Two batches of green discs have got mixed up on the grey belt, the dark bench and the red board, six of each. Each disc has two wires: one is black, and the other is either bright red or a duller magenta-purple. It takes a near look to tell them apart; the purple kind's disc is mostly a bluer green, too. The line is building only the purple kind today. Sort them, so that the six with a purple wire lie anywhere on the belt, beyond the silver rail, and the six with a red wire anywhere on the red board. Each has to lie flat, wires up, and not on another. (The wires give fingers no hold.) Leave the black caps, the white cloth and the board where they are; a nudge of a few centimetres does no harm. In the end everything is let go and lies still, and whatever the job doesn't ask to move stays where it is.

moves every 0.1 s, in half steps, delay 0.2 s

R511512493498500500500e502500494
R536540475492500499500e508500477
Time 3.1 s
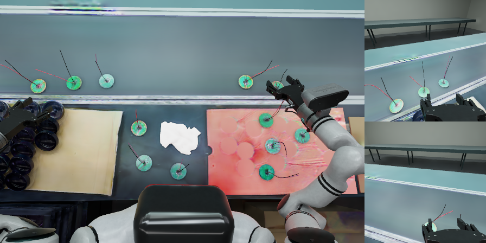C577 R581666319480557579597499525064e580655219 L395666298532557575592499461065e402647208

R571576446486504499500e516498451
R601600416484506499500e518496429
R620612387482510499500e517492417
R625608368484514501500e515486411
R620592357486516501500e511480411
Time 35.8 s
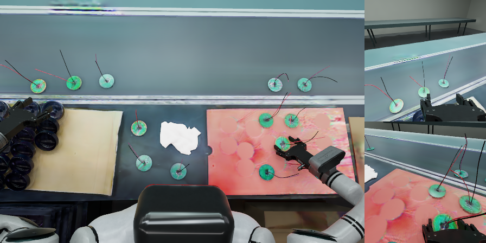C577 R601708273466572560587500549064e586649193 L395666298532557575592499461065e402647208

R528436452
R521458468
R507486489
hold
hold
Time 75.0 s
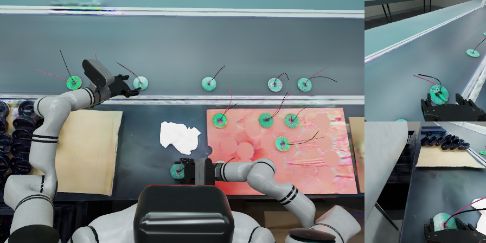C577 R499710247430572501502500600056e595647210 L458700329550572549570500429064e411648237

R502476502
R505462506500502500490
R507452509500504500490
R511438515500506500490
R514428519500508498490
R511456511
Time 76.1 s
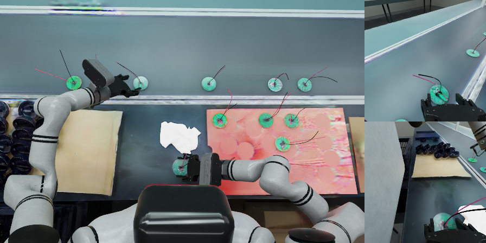C577 R501694251431572505507500600056e598643214 L458700329550572549570500429064e411648237

R520512554502514496490e499500508
R539522610504530494490e495504516
R560526655507542493490e490506525
R577522683506552495490e485508533
R594514696506556497490e483508539
R611508694504560498490e481506541
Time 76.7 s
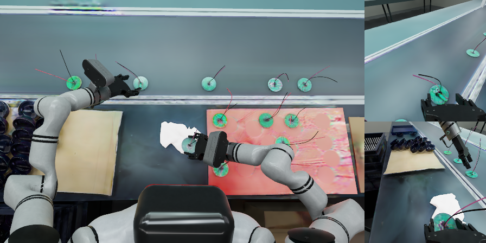C577 R517700286441575530540496591056e596644220 L458700329550572549570500429064e411648237

R618500680504562502490e481506541
R618496656502558506490e481504537
R610496627501552508490e481504533
R590498598501544510490e484502527
R569500568499534508490e486502521
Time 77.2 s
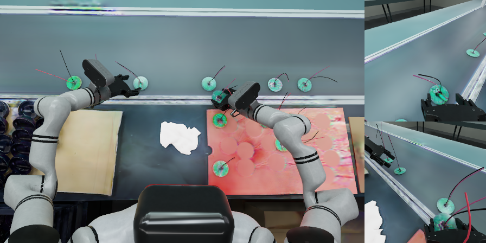C577 R545700324460573555578496562056e593645227 L458700329550572549570500429064e411648237

R539500537500520506490e491502513
R511498515500508502490e496502506
hold
hold
hold
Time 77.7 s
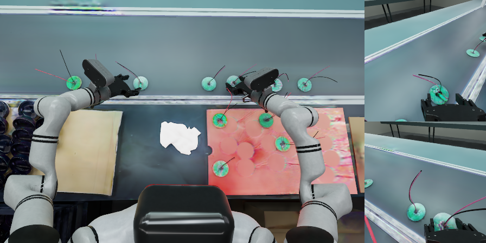C577 R554700333467572561588499548056e590646231 L458700329550572549570500429064e411648237

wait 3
R505520508
R511542515
R507542513
R501532508
R500522506
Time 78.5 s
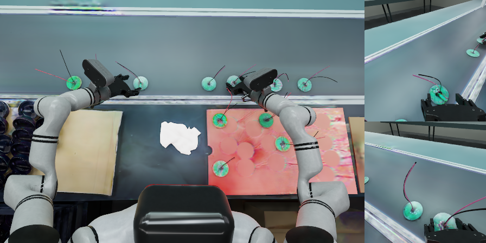C577 R556707335467572561587499548056e589646232 L458700329550572549570500429064e411648237

R500518502
R498512502
R498510500
R498506500500500502514
R500502500500500502510
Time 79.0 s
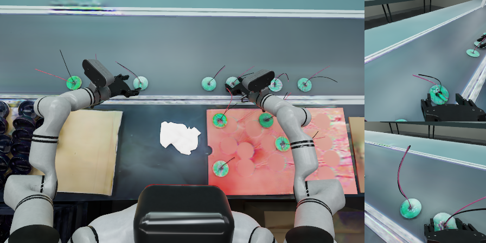C577 R556711335467572561588499548056e588647233 L458700329550572549570500429064e411648237

R500500500500500500508
hold
hold
hold
hold
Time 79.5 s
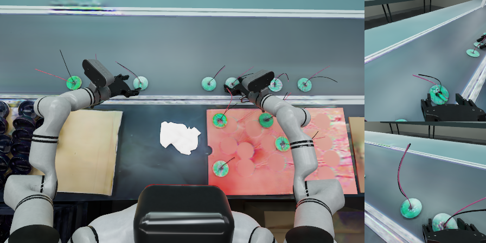C577 R556711335466572561587500549064e588647232 L458700329550572549570500429064e411648237

R504486494
R509474487
R520458476
R527448466
R532440456
R536438449
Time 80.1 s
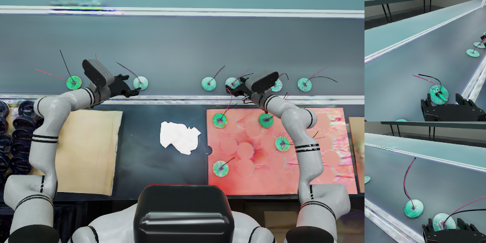C577 R557702331466572561587500549064e591646229 L458700329550572549570500429064e411648237

R525464466
R513492489
R502504496
hold
hold
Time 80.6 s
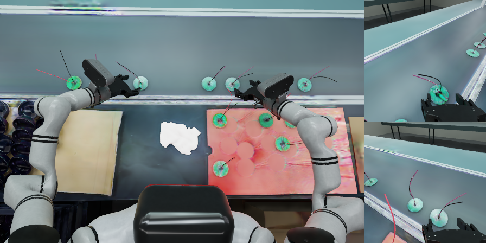C577 R562695325466572561587500549064e597643223 L458700329550572549570500429064e411648237

hold
L490500503498496500500e500500502
L457504513496482502500e502502498
L412510521492464505500e507508491
L376514522489448507500e511512485
L348516514489436507500e514516481
L329518500490428505500e514516477
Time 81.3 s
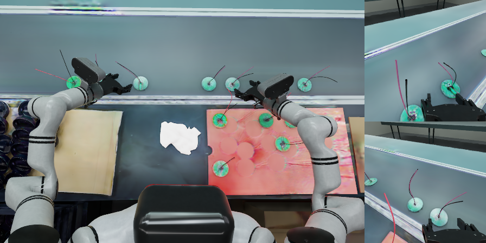C577 R562695325466572561587500549064e597643223 L438701334531576557588499453064e412649235

L325516484490426505500e514516479
L340512469492434503500e514514481
L374508466496448504500e511510485
L422508472496466502500e507508489
L473504488498488500500e504502496
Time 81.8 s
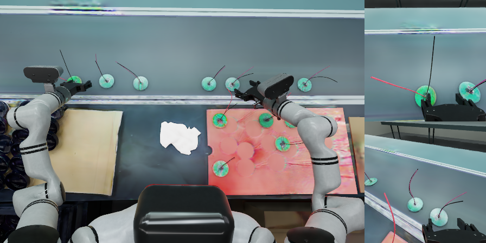C577 R562695325466572561587500549064e597643223 L400704329497580559600500506064e414652232

L496500498
hold
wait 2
L504516504
L503530510
L503532516
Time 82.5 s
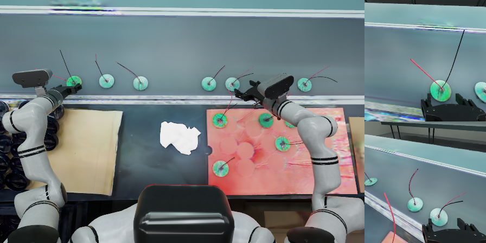C577 R562695325466572561587500549064e597643223 L397705328493581558599500511064e415652231

L500524520
L500514524
L498508528e487486517
L496500530e484484519
L494496526
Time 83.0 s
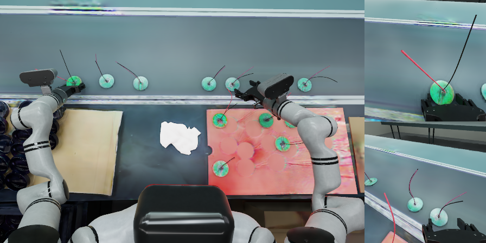C577 R562695325466572561587500549064e597643223 L397712333494581558599499511064e415651234

L497498516502500502469
L499496508502500500469
L500500502500500500478
L500500500500500500478
L498500500500500500478
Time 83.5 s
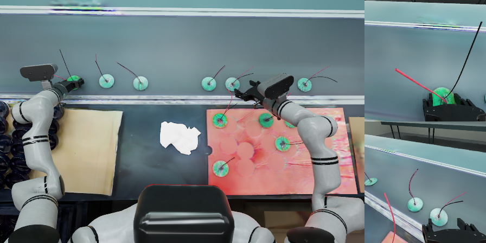C577 R562695325466572561587500549064e597643223 L397711336494581559599500511056e414650236

L500484500
L502470498
L510444499500504502490
L515432493500506502490
L508454497
L502486498
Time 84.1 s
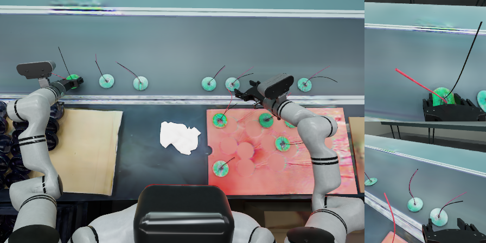C577 R562695325466572561587500549064e597643223 L399702335495581558600500509056e413649237

hold
hold
hold
L512496505500504500490e500498502
L545490520502510498490e503498510
L595480538506520498490e510496519
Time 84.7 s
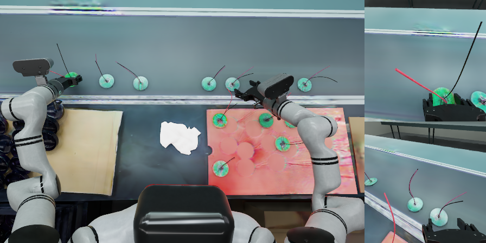C577 R562695325466572561587500549064e597643223 L399700335495581558600500508056e413648238

L646472550510532497490e518494528
L695464550510542497490e523492536
L728460537510548495490e529488542
L757456517512554495490e534486545
L772460484510558495490e538484545
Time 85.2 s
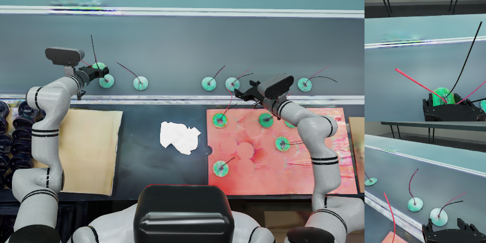C577 R562695325466572561587500549064e597643223 L438694344515577562598498479056e417646244

L777466446508562497490e542480548
L768474409506564498490e544478546
L747486376504564500490e547476542
L715498349500562502490e549476540
L678512332498560506490e547476534
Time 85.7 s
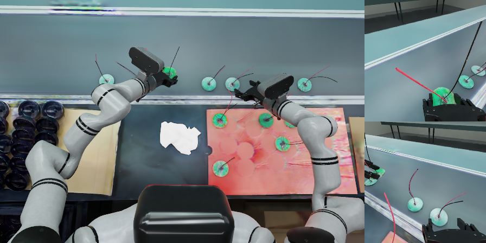C577 R562695325466572561587500549064e597643223 L510688324549573547570499428056e427641256

L640524329497556508490e546476530
L602532338497548510490e540476525
L566534353497542510490e536478521
L542530379497534510490e529482514
L523524412497524508490e523488510
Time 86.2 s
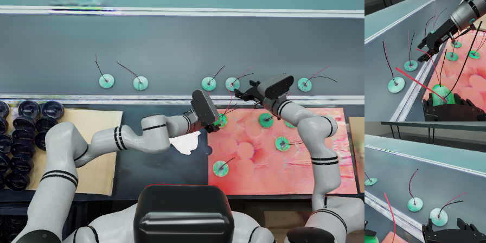C577 R562695325466572561587500549064e597643223 L537695286558578522536500407056e436636262

L512514447500516504490e514492505
L506506478500506502490e506496502
L502500494
hold
hold
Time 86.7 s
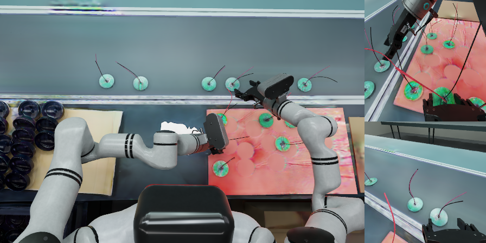C577 R562695325466572561587500549064e597643223 L539699274557581515525500403056e440635263

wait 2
L510520497
L517540493
L513544491
L511534493e508500501
L506524497e505490508
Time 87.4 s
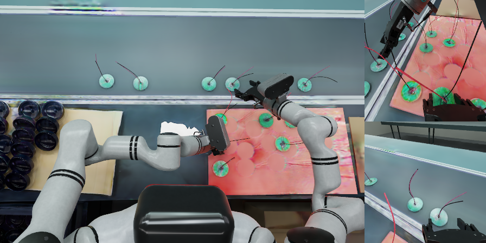C577 R562695325466572561587500549064e597643223 L542705273557581515525500403056e442636263

L502516502
L500512504
L498512504
L498508500500500500514
L498504500500500500510e499490508
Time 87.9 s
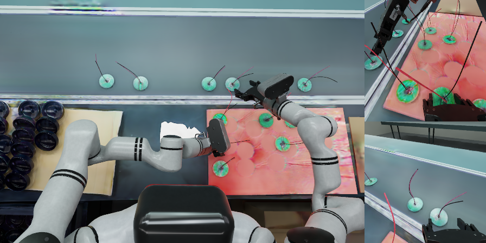C577 R562695325466572561587500549064e597643223 L543708273557581515525500403056e443635263

L500502500500500500508e499490508
L500500504
hold
L498502504
hold
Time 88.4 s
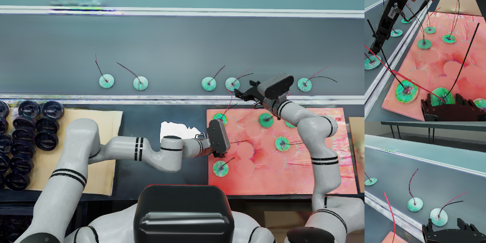C577 R562695325466572561587500549064e597643223 L543709273557581515525500403064e443634264

L490488499
L484474497
L472456494
L460446493
L450438494e452462522
L442436493e448456522
L462462499
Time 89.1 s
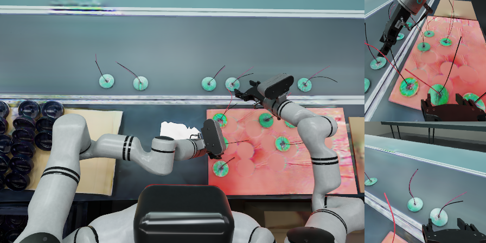C577 R562695325466572561587500549064e597643223 L535698270557581514525499403064e437631266

L486490503
hold
hold
hold
hold
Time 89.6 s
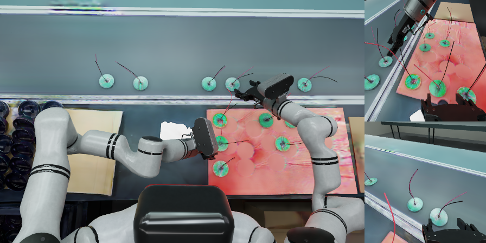C577 R562695325466572561587500549064e597643223 L531693270557581515525500403064e432626268

hold
hold
hold
hold
hold
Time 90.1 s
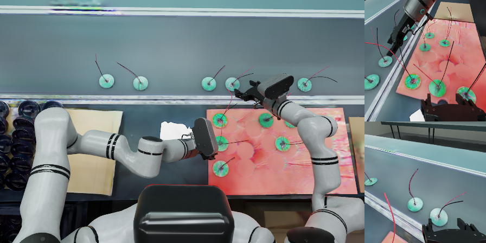C577 R562695325466572561587500549064e597643223 L531693270557581515525500403064e432626268

hold
hold
hold
hold
